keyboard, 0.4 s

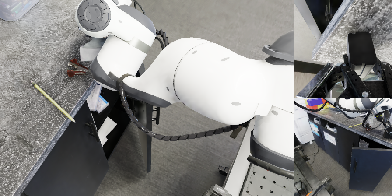R -127 757 671, -6 79 61, -100 -1 -8, 39. Camera 798, 0 88 48, 100 0 0

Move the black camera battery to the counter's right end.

> x39
